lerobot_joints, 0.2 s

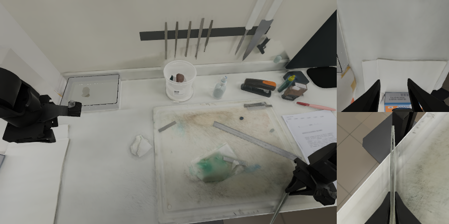R joints -55 76 111 -106 29 41 -32, 233 -355 23, -39 41 -82, 72 69 0, 6. L joints 87 -74 -112 121 65 -26 -72, 377 325 176, -2 8 -100, -98 -21 0, 42. Torso joints 45. Base. Camera 219 27 543, 51 -2 -86, -2 -100 1
{"right_j1.pos": -54.9, "right_j2.pos": 76.2, "right_j3.pos": 111.3, "right_j4.pos": -106.1, "right_j5.pos": 28.9, "right_j6.pos": 41.3, "right_j7.pos": -31.9, "right_grip.pos": 6, "left_j1.pos": 87.5, "left_j2.pos": -73.9, "left_j3.pos": -112.4, "left_j4.pos": 121.2, "left_j5.pos": 65.2, "left_j6.pos": -26.2, "left_j7.pos": -71.7, "left_grip.pos": 42, "t1.pos": 44.7, "forward.pos": 0.0, "left.pos": 0.0, "turn_left.pos": 0.0}

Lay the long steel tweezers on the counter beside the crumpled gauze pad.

{"right_j1.pos": -54.9, "right_j2.pos": 76.4, "right_j3.pos": 111.3, "right_j4.pos": -106.5, "right_j5.pos": 27.2, "right_j6.pos": 42.4, "right_j7.pos": -31.1, "right_grip.pos": 0, "left_j1.pos": 87.5, "left_j2.pos": -73.9, "left_j3.pos": -112.4, "left_j4.pos": 121.2, "left_j5.pos": 65.2, "left_j6.pos": -26.2, "left_j7.pos": -71.7, "left_grip.pos": 44, "t1.pos": 44.7, "forward.pos": 0.0, "left.pos": 0.0, "turn_left.pos": 0.0}
